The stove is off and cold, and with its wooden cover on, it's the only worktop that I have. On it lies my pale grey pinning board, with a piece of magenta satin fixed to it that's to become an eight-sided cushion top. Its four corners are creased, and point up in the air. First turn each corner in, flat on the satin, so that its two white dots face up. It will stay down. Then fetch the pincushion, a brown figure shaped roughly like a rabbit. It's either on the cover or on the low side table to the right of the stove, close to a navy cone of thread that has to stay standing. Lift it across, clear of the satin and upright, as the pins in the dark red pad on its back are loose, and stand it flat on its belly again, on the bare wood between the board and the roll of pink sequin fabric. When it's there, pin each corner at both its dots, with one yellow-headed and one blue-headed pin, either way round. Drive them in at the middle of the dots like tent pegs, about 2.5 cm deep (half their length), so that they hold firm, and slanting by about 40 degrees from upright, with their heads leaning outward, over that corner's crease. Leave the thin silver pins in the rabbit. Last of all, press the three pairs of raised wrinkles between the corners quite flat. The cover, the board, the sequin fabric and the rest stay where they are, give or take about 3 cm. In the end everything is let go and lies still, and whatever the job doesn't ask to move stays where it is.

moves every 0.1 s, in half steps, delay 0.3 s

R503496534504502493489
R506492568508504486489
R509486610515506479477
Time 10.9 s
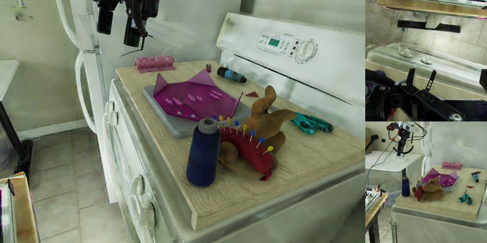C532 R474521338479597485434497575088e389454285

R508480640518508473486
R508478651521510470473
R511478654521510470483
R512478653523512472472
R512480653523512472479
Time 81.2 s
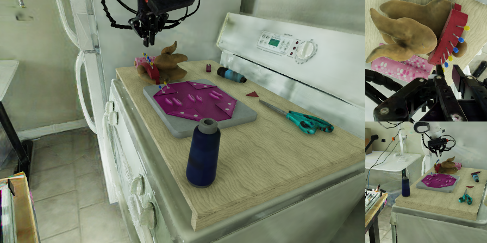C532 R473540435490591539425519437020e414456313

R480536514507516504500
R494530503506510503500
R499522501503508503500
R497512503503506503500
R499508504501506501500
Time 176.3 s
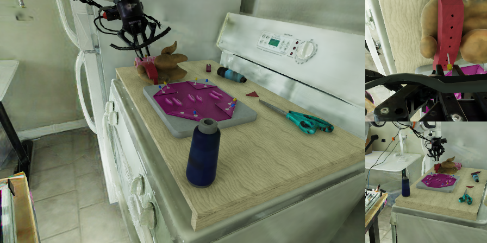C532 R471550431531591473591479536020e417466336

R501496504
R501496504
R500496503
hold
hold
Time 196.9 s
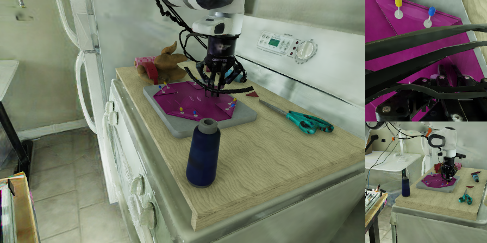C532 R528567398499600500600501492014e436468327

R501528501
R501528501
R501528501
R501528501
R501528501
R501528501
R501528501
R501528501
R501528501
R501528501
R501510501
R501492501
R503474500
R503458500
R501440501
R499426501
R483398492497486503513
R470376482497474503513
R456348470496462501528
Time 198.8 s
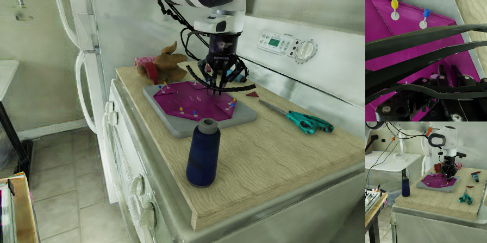C532 R529565398500600501600500492014e435468327

R448328462496454501519
R445318456494450500534
R442316454496448499527
R443320452496448499536
R443326452494446497527
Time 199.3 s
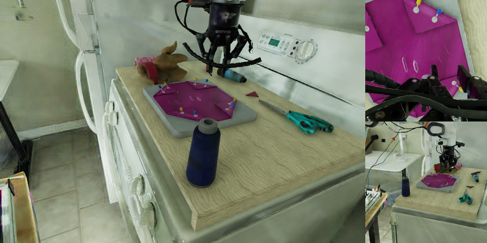C532 R526546397499600502599501511038e432464323

R449346455493452499528
R456366459493460499519
R470410468493474499510
R482444473492486497500
R489470477490494499500
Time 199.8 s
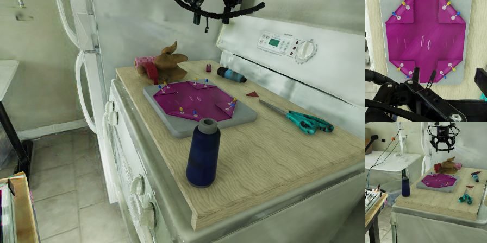C532 R518517392499600503591500542082e425459315

R490480479490498499500
R491480480492500500500
R491480480493500499500
R493480484493500499500
R494484489
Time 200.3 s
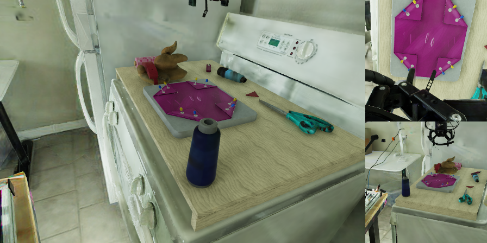C532 R515511390499600502587500550089e423458314

R496490493
R499496496
hold
hold
hold
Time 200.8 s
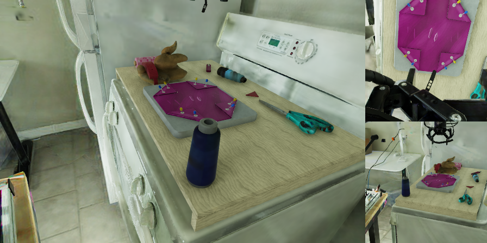C532 R515508388500600499586501551089e423458314

hold
hold
hold
hold
hold
R496536501500496500486
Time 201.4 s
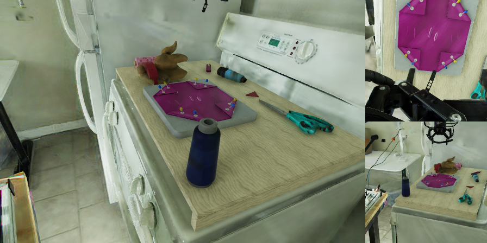C532 R515508388500600499586501550089e423458314

R494572506500490500486
R494610509501482499471
R496634510503476497481
R493644507503474497466
R490644504503472497474
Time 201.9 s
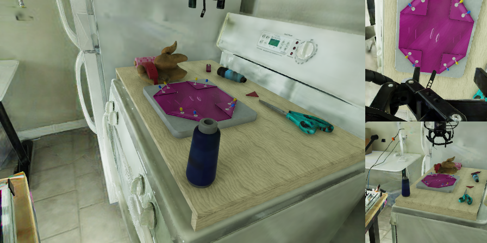C532 R514513389499600498586502551075e423458314

R490640504503472497466
R490638504504472496475
R494630506504474496474
R499624507504476496483
R503606506503482497491
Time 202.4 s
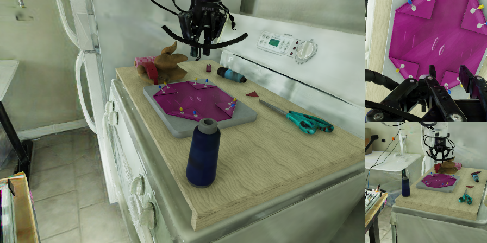C532 R513536390498600497579503561039e423458314

R506590506503488497500
R509568506506492497500
R511552506506494497500
R510536507506494497500
R511528508506496497500
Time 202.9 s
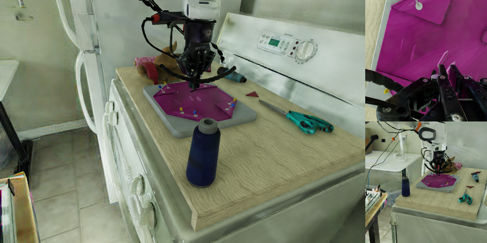C532 R511560390498600497573503569012e424459316

R511524508506496497500
R511522508504496499500
R511526508504496499500
R511528508504496499500
R513530510504496499500
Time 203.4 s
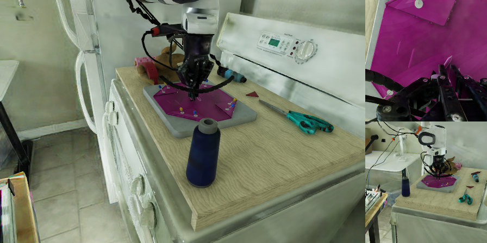C532 R511566390499600497572502569012e425460317

R500500500500500500500
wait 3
R500492500
R501482501
R507482504503498500500
R514484506504496499500
R514486506504496499500
R514490506
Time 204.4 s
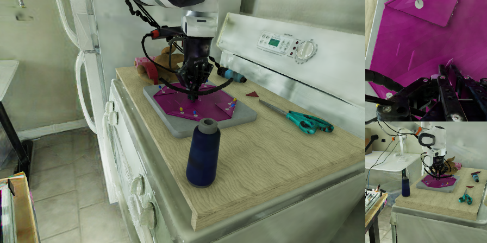C532 R510567390499600497572503569012e426460318

R513492504
R513492504
R513492504
R511492506
R510494504
R506496506
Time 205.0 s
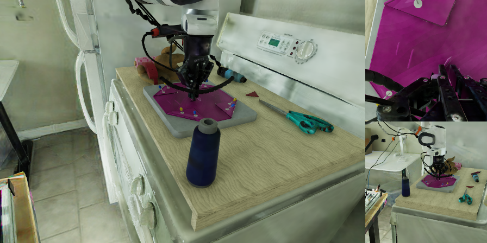C532 R511566390499600498572502570012e425460317

R503500506
R500502506
R500502503
hold
hold
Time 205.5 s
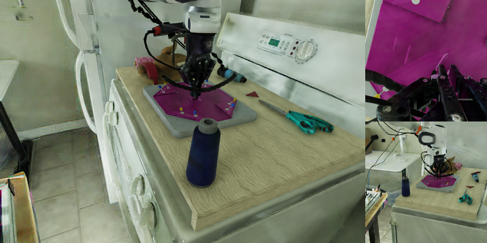C532 R512565390500600499571501571012e425460317

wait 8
R500504500
R500508500
R500512500
R500514500
R501516501
R500516500
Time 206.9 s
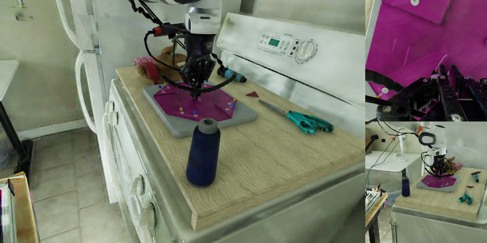C532 R512565391499600499571501571012e426460317

R500518500
R500518500
R499522499
R499526499
R497526497
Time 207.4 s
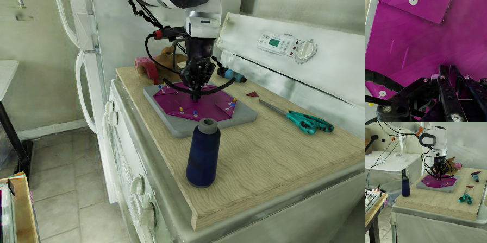C532 R512567391499600499571501571012e427461318

R497526497
R497526497
R497526497
R497526497
R497526497
R497526497
R497526497
R497526497
R497526497
R497500497
R497474497
R497438497500496500505
R497406497500490500505
R494370494500476500519
R493346493499464501515
R493336493497454500528
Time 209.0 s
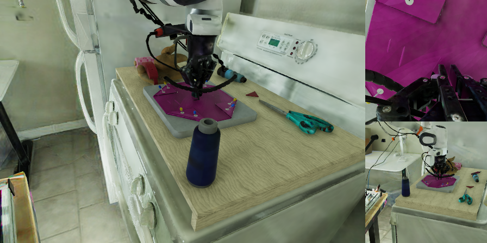C532 R514564392500600500570500571015e426460318

R497332494497450500519
R499336496497448500531
R501340496496446499526
R504342499494446500533
R506344500494446500524
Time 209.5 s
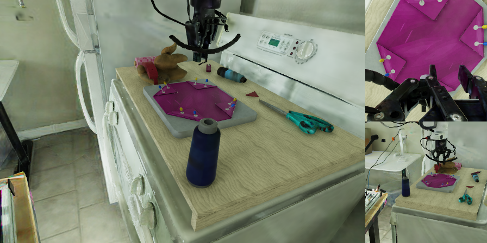C532 R514540393500600501554499584037e423458314

R508364503494452500525
R513384504494458500516
R513432504494474500508
R513468504494486500500
R510494504494494500500
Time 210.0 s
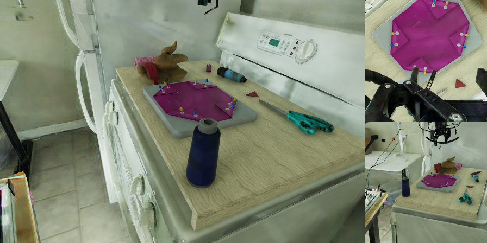C532 R514507393501600502519498598085e424459315

R506504500
R503502497
R500500494
R500498492
R501498493
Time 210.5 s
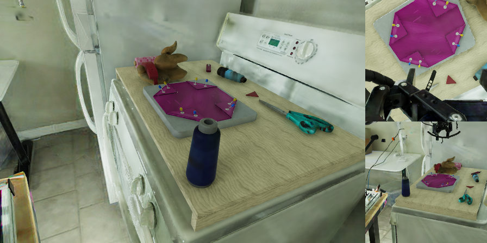C532 R515501395501600502510498599089e427461318

R500500494
hold
hold
hold
hold
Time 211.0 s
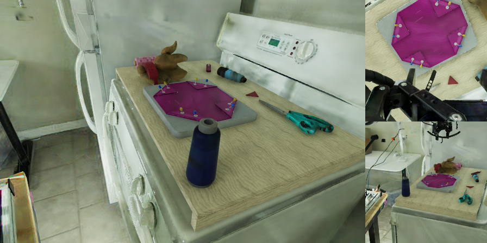C532 R515501394500600500510500600089e428461319

hold
hold
hold
hold
hold
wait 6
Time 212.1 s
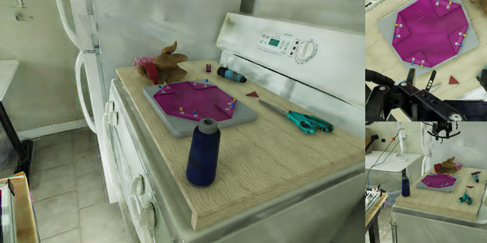C532 R515501394501600499510501599089e428461319

done
